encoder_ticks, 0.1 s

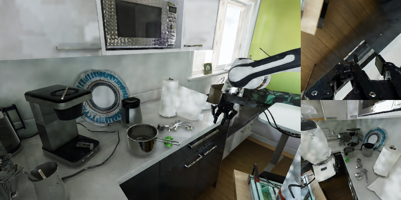R joints -27 -32 -22 -149 2 121 22, 283 -264 142, 17 13 -98, 92 33 20, 37. Camera 327 536 547, 40 -85 -36, -91 -42 0
1744,1689,1796,350,2068,3428,2300,37

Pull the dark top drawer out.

1729,1791,1761,399,2082,3469,2343,32
